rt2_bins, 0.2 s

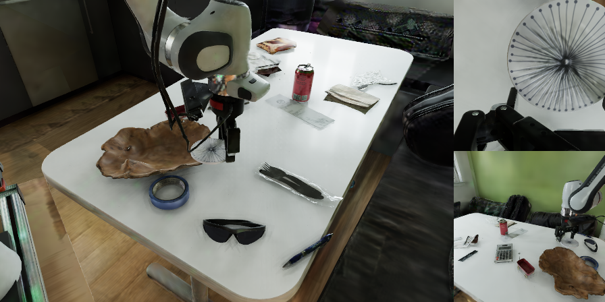R 530 50 79, -3 0 -100, 39 92 -2, 87. Camera 176 -471 563, 45 65 -61, 83 -56 0

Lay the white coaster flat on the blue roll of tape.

0 92 116 127 127 128 84 32
